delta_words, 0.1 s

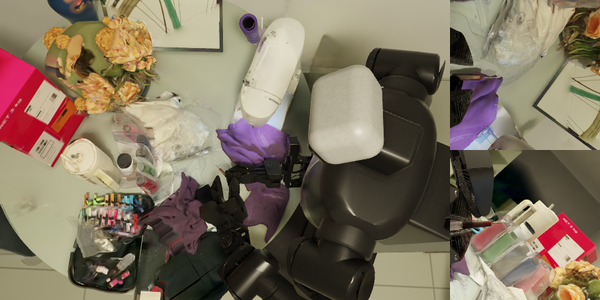R 12 1110 249, -100 0 -2, -1 63 77, 9. L -7 1087 238, -16 47 87, 81 -44 38, 27. Camera 1258, 0 96 28, 100 0 0

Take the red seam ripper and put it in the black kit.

R close 9 L left 2 down 1 away 5 tipaway 0 open 1
